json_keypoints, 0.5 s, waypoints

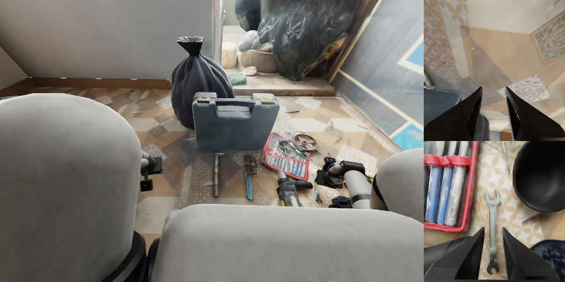R 440 -494 34, 32 -11 -94, -30 -95 1, 31. L 416 337 130, 22 -5 -98, -13 99 -8, 40. Base. Camera 60 60 733, 69 2 -73, 3 -100 0
{"right": {"points": [401.3, -481.1, 146.8, 447.6, -470.2, 33.7, 432.4, -518.5, 34.2]}, "left": {"points": [389.6, 343.1, 247.4, 411.6, 366.6, 128.0, 419.4, 307.7, 132.7]}, "base": [0.0, 0.0, 0.000]}

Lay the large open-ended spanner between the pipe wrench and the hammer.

{"right": {"points": [407.4, -483.4, 127.1, 453.9, -472.8, 14.1, 438.6, -521.2, 14.7]}, "left": {"points": [389.6, 343.0, 247.3, 411.5, 366.9, 127.9, 419.4, 307.3, 132.7]}}
